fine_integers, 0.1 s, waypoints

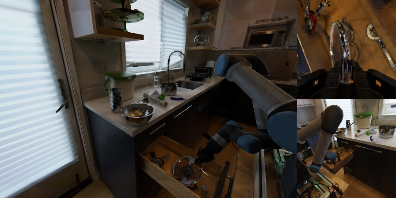R 387 13 -210, 39 54 -74, -43 -61 -67, 14. Camera 255 604 367, 62 -70 -34, -75 -66 1
38701,1286,-20969,-23151,7449,-2894,1356

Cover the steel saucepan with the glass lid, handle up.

38729,1220,-18010,-23156,7433,-2905,19
